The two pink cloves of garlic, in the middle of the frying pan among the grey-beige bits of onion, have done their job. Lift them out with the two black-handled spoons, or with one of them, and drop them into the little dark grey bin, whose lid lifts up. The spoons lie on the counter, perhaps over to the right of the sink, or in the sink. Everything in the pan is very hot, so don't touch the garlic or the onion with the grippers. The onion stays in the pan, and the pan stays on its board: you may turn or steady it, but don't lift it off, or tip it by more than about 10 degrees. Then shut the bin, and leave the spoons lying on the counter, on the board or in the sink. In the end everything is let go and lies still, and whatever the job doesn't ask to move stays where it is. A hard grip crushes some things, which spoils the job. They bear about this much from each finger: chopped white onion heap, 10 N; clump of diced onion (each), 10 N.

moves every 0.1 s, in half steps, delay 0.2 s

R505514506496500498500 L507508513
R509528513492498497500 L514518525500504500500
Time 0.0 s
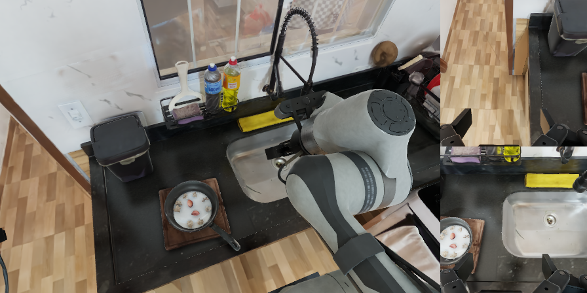C554 R543641349485588546594499533088e578594204 L371641287485588545593497536088e440595154

R520560530484498495495 L532536555498508500488
R527576540481496492495 L540548573498510500488
R530590549477496492492 L547556586498510500479
R532590551477496492500 L547558586500510500490
R542590548479494492492 L547556586500510500480
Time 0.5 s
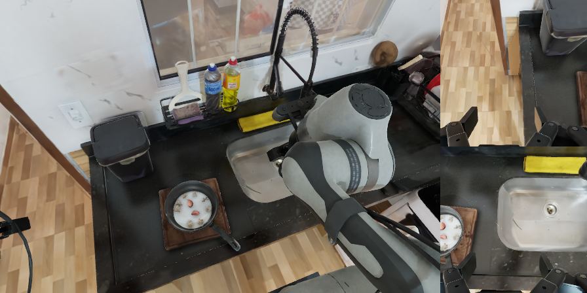C554 R547655355488593534594499535083e576585215 L379649299488589545595498530075e435588160

R549588544481494492500 L547556588498510500490
R563580537484496495492 L547556590498510500480
R572574534486496495500 L549554590498510500490
R582566527490494497493 L549556588498510500481
R588564525492494497500 L549556588498510500490
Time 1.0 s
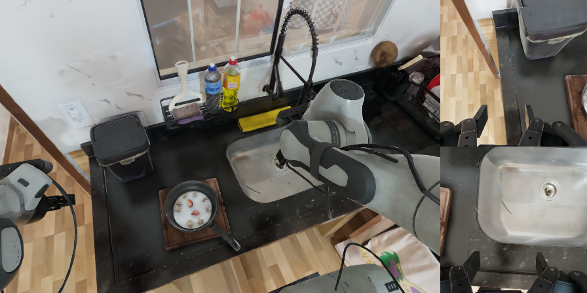C554 R560678365494599516592500540072e571571244 L391664321492589544598499520048e425574183

R595556520496496498494 L547556590500510500481
R595552518496496498500 L547556588500512500490
R597546514498496500495 L547556588498512502481
R601544512 L547556588498510502490
R604542510502496502495 L545552586498508502483
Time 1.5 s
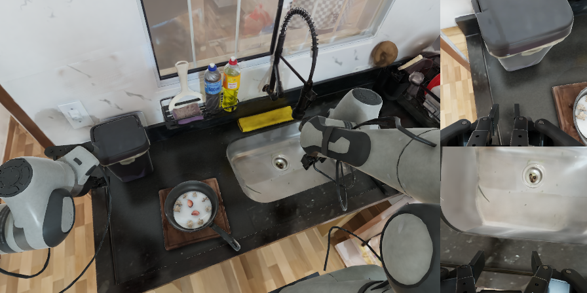C554 R585694370496599510590500544064e569569263 L405679344497590544600499509022e418569213

R602540508 L540550579498508500491
R602540510502496502494 L527534558498506500490
R602540510 L519522540500504500500
R603542512502496500493 L507508515
R601540512 L504502504
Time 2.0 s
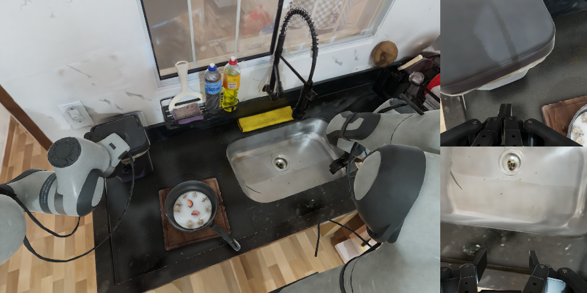C554 R612704372495599510589500546057e569572281 L415692362499591542600500502002e414573237

R602542510502496502494
R600540510
R603540512502496502495
R601540512
R593540512502496502495
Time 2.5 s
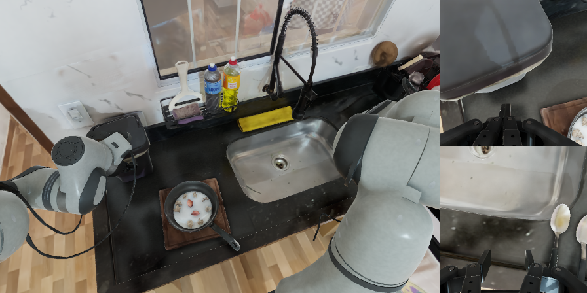C554 R640715373494599511587500549048e572581302 L416692364499591542600500501001e413574238

R589536511
R563524511502496502500
R541518509
R513508507
R504504504
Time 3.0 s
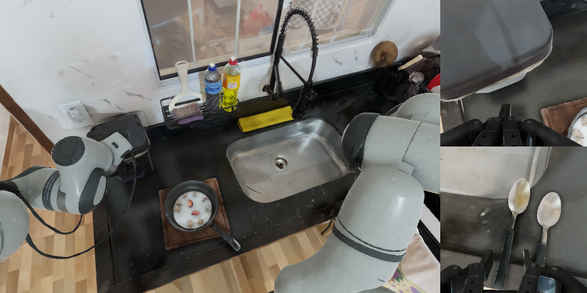C554 R662724375493599512586500552043e583592314 L416692364499591542600500501001e413574238

R498500500
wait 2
R496504498500506496500 L495510510
R494508498499510490500 L492522519
R490512497498516480500 L488528529
R488514495496520474500 L487524531
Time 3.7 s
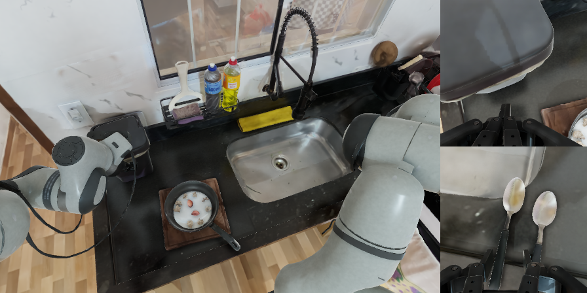C554 R663725375495599512587498550043e583594315 L415694365499591542600500501001e413574240

R489516493496520474500 L488508527
R491518491496518476500 L490498523
R498520494495512482493 L495484512
R500522494497508488493 L498474502
R502520496498504496489 L500470496
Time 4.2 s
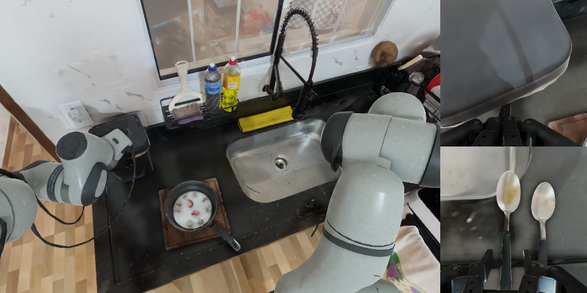C554 R661729375517598509592481535043e574593318 L412697372499590543600500502001e411577247

R504516498 L500466498
R502510502500500500464 L498464504
R504504502500500500469 L495458508504502500500
R502500502500500498471 L491444515508502501500
R502500502500500500481 L489438517510500499500
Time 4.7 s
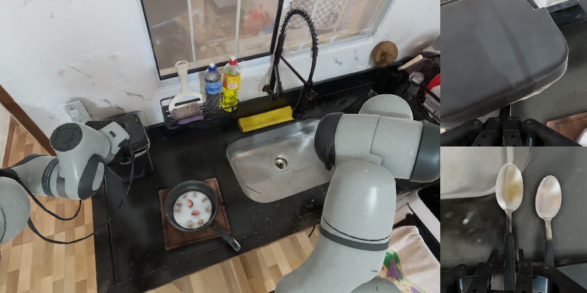C554 R661733374520598507592479533024e572596321 L412689372499590543600500501001e412576243

R500500500500500500487 L488428525514500499500
R500500500500500500487 L488422529516500499500
R500484500500500500487 L483422535516500499500
R500466500 L481426539516502499500
R477450492496490502490 L476432552516502499500
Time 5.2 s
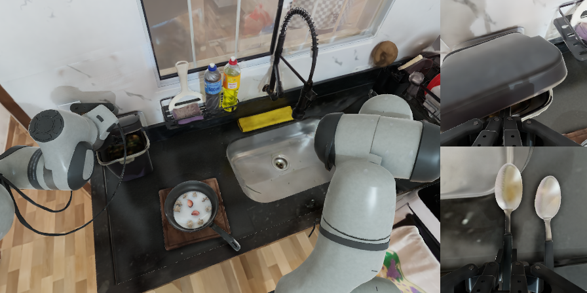C554 R661733374520598507592479533013e572595320 L409671380499584554600500502001e412574238

R449446484490480505490 L475440558516500499500
R430452478484474505490 L470452568516500499500
R427456480482474505490 L468460570516500501500
R425462480482474505490 L469472566512500501500
R425462482483472507490 L473478564508502501500
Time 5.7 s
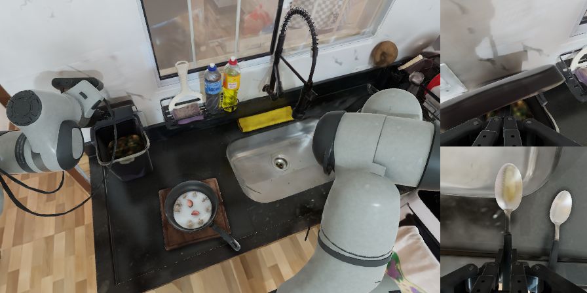C554 R650721372516599502586485549013e567587312 L402654395499575566600500502001e410575241

R423464480486472505490 L480488553
R421468480486472505490 L481492543
R414476477488474503490 L490494525
R414480475490476501490 L495492516
R410486471496476500490 L512494475
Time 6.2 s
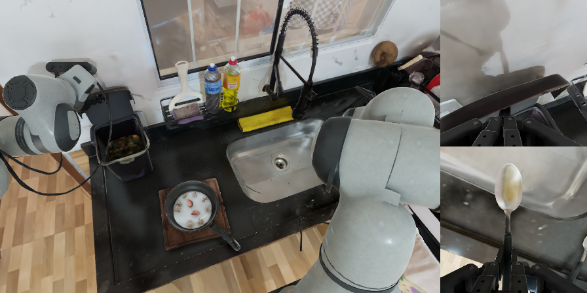C554 R629713368512599492570497572013e562578299 L395651408499571570600501501001e407580250

R408490467498476500490 L527492442
R406494466500478500490 L521488409498500500514
R406496468500478500490 L504484404
R404496468500478500490 L459484412492498499506
R402496470500478500490 L432484420486498501500
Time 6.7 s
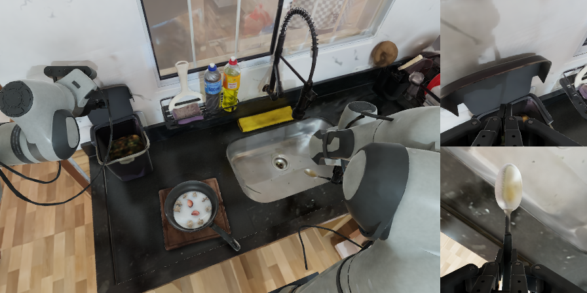C554 R605710362513599492551500586013e567571280 L398648398499572570600501501008e409575242

R402496470500478498490 L418480425484500503504
R402498470500478498490 L424476428486500501508
R398498470500478500490 L426482426486500499513
R398496472500478500490 L424482426484500501506
R398494472500478500490 L427480430486498501512
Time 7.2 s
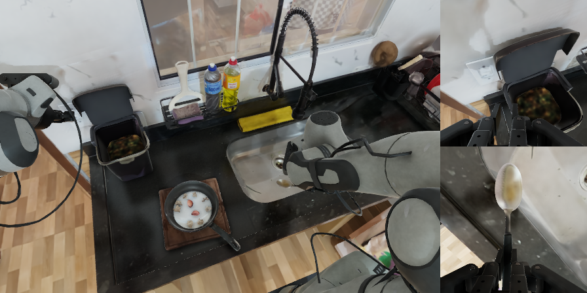C554 R578709354515599495531500595013e573569266 L379643378496579561600502503019e412570227

R396496472500478498490 L433480434488500501506
R396496472500478500490 L452488452490500501507
R396496472500478500490 L469492467492500499500
R394496471500478500490 L493496487
R392496471500478500490 L498498494
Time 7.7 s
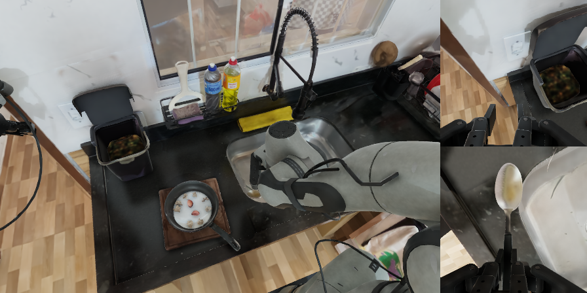C554 R550708348516599499509500600013e573569262 L361639362495585552600503505032e413569220

R390498473498478500490 L502500496
R390498475498478500490 L504500496
R395498478498480498490 L504500496
R401498478500482498490 L504500496
R433498485500486500490 L504498498
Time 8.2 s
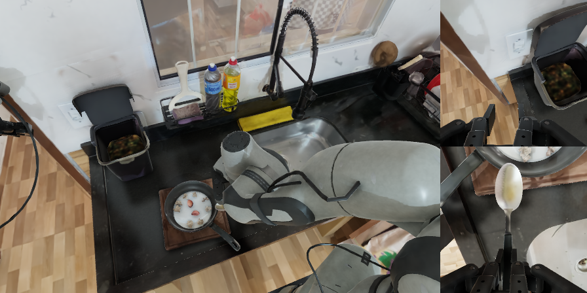C554 R521707340516599502487500599013e568569265 L360639361495586551600504504033e413569220

R455500490500492500490
R484500497
R494500500
hold
hold
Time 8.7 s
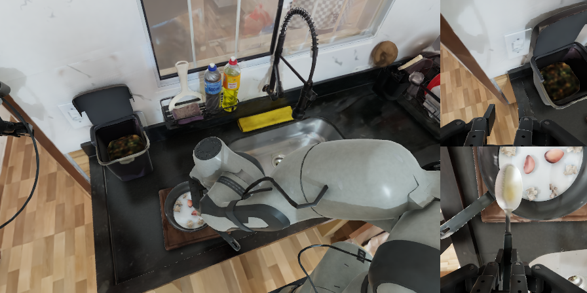C554 R507707338516599504478500598013e561568268 L361639361495586551600503504033e413569220

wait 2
R500498506503498490490
R497496512505496482490
R488494521511494467490
R484494527514494457490
R477496530518494451490
R473496532518492451490
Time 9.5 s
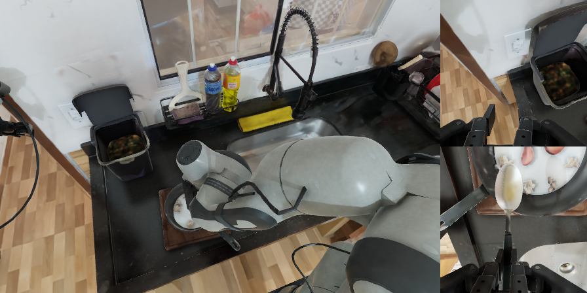C554 R507706340532594509474499597013e554569271 L361639361495586551600503504033e413569220

R478504524513494461490
R478512518511496469490
R489518511505498482490
R492522503503500492490
R490518499
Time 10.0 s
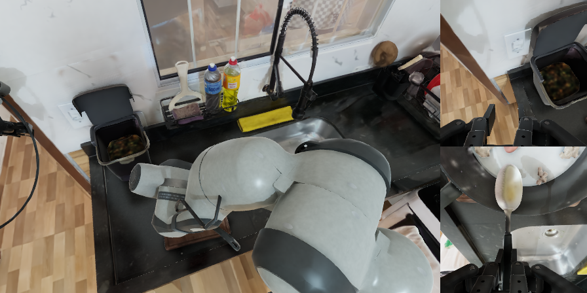C554 R501708346562575522469498595013e531575279 L361639361495586551600503504033e413569220

R486516497500500502490
R476510494
R471504492500500504490
R467502489
R469500489500500500490
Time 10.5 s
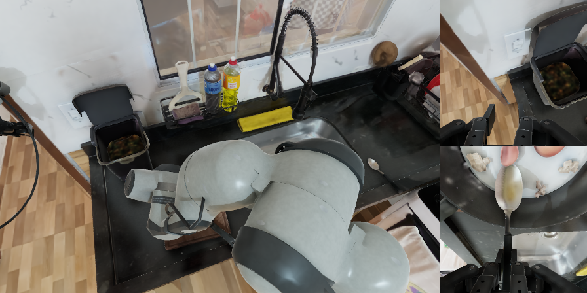C554 R497711345563575522469498595013e525578281 L361639361495586551600503504033e413569220

R469500491
R467500491502500498490
R471502492500500500490
R475506490500500504490
R480512494497500512490
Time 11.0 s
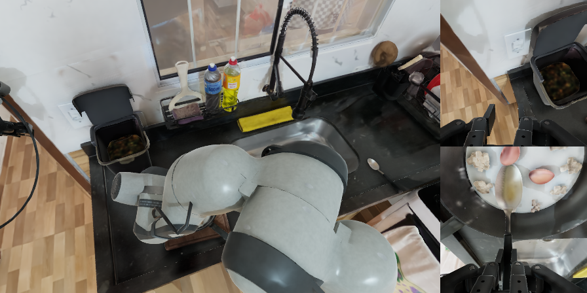C554 R489712343562575523468498595013e522580281 L361639361495586551600503504033e413569220

R486516495495500518490
R494520496492500523490
R498520498492500525490
R498524498494500526490
R496524496494500526490
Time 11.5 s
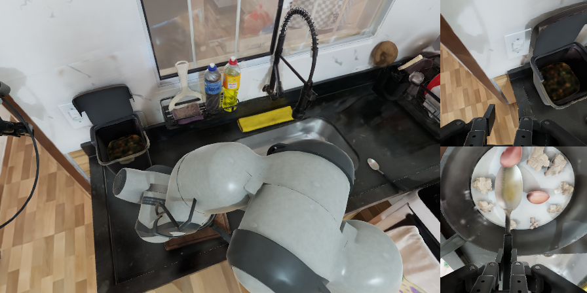C554 R485715342551584519469497595013e524579281 L361639361495586551600503504033e413569220

R494522496494498524490
R494518496492498523490
R494516496494500520490
R494514496494500520490
R492508495495498518490
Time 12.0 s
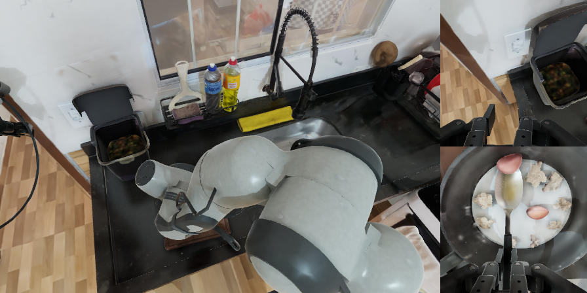C554 R483721342532594514470496595013e530576281 L361639361495586551600503504033e413569220

R490504495495500516490
R494502496494500520490
R495502494494498524490
R500498496494500524490
R498494494494500520490
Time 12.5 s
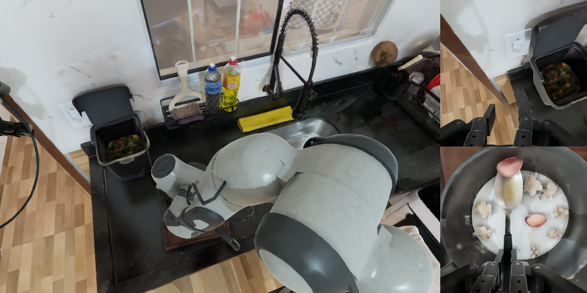C554 R481723341516598509470496595013e534575281 L361639361495586551600503504033e413569220

R496486496494498522490
R506482498492500523490
R516478501494500522490
R516476501495498518490
R514476499497498512490
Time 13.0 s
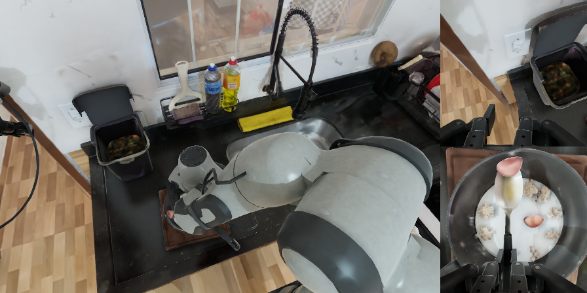C554 R482720341496600504472495596013e541572279 L361639361495586551600503504033e413569220

R514478501497500510490
R510488499
R504498496
hold
hold
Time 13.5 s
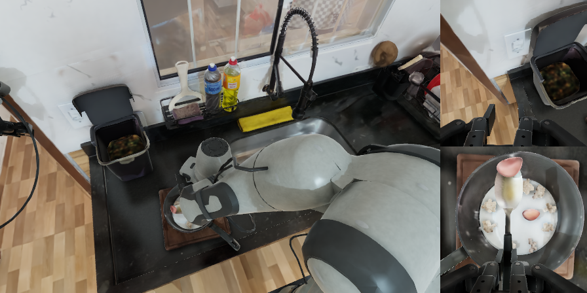C554 R485715342487599501472495596013e547570275 L361639361495586551600503504033e413569220

hold
R491490507500502500490
R485480513500504500490
R470460524500510500490
R461446531500514500490
R451434538500514498490
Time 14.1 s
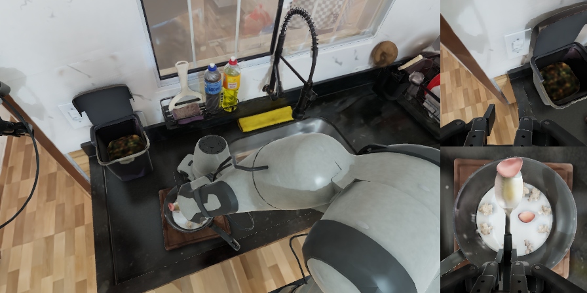C554 R483713344487599502475494597013e547570275 L361639361495586551600503504033e413569220

R450432542498516498490
R448432544498516498490
R448436544498516498490
R446440546500518498490
R444442546500516498490
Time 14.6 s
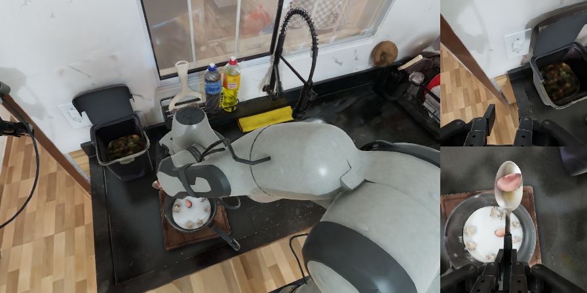C554 R470695355487599504489495599013e546571276 L361639361495586551600503504033e413569220

R444452548498516498490
R440458551498516498490
R437472555500514498490
R435478555500514498490
R435488555498514498490
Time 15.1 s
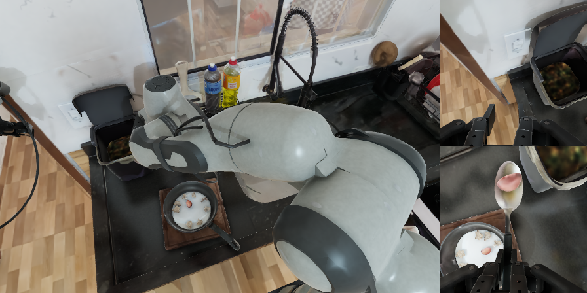C554 R454682367488599506505495600013e538574282 L361639361495586551600503504033e413569220

R437492557498512496490
R437496557498512496490
R435494557500512498490
R442492553509510493490
R448492550519510485490
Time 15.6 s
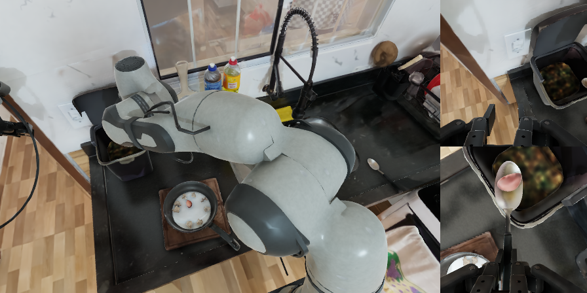C554 R437680382490599507517495598013e524584293 L361639361495586551600503504033e413569220

R466494527538506473490
R485494513551500466490
R496494498559498461490
R502496500561498461490
R502498500561498461490
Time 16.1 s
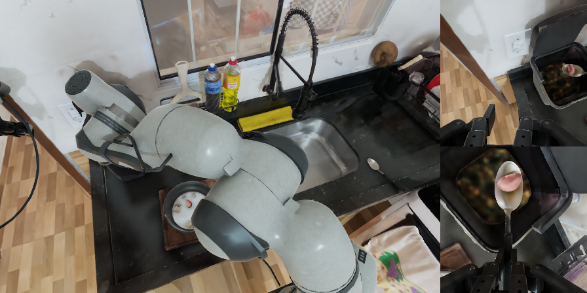C554 R427678390511592537516462591013e511593293 L361639361495586551600503504033e413569220

R498500498559498461490
R498496498553498466490
R496496498546498472490
R500494502532498480490
R500496502521500488490
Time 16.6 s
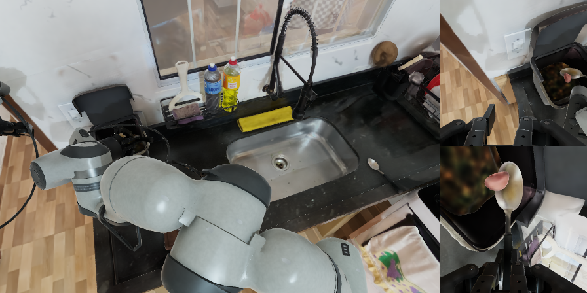C554 R426679388535553577492419559013e499599280 L361639361495586551600503504033e413569220

R500494504508500495490
R502494504
R518490501494496502490
R534486497486490501490
R569476494474480502490
